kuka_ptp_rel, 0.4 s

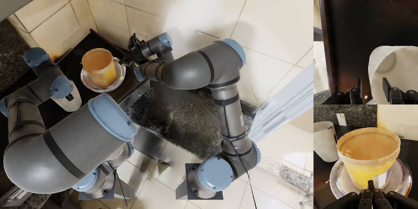R joints -60 -131 -93 -8 137 -38, 623 180 333, 0 84 -54, 100 -5 -8, 0. L joints -47 -78 -128 -57 90 267, 381 422 354, 9 9 -99, 70 70 12, 42. Camera -109 -37 1134, 49 1 -87, 0 -100 -1

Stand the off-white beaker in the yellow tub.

L: PTP_REL {A1 0.13, A2 -0.03, A3 -0.07, A4 0.07, A5 -0.05, A6 0.10}
L: GRIP(1.7)
